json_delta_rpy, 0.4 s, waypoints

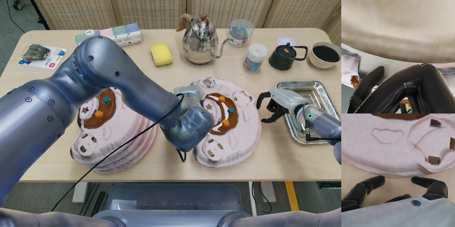R 397 -289 51, -6 51 -86, 99 12 0, 42, tips 1 95 119, -10 128 143, -19 80 94, -33 81 77, -49 81 65. L 389 -74 66, -14 -53 -84, 98 4 -18, 38, tips 15 92 117, 36 124 139, 34 77 90, 45 78 69, 61 79 61. Camera 4 4 700, 52 1 -86, 1 -100 -1

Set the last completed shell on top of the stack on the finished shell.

{"right": {"position": {"x": -3.4, "y": 20.7, "z": 4.3}, "rotation": {"roll": 1.7, "pitch": 0.0, "yaw": 2.0}, "grip": 0.41}, "left": {"position": {"x": -3.3, "y": -8.4, "z": 5.7}, "rotation": {"roll": -1.5, "pitch": 0.5, "yaw": -1.1}, "grip": 0.45, "thumb": {"thumb_x": -0.1, "thumb_y": 0.2, "thumb_z": -0.4}, "index": {"index_x": 0.0, "index_y": -0.4, "index_z": -0.1}, "ring": {"ring_x": 0.0, "ring_y": 0.0, "ring_z": -0.1}}}
